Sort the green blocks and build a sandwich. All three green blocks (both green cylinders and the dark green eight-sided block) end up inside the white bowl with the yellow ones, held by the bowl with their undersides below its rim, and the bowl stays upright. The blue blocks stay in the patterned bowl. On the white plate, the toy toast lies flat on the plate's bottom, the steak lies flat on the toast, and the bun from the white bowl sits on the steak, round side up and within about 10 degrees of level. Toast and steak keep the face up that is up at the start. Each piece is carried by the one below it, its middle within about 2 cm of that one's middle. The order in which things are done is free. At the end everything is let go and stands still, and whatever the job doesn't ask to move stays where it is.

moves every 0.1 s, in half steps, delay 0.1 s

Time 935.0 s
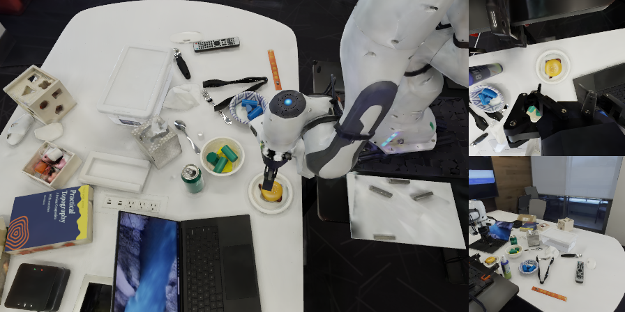C563 R531711340500600500475500403086e583548352

done
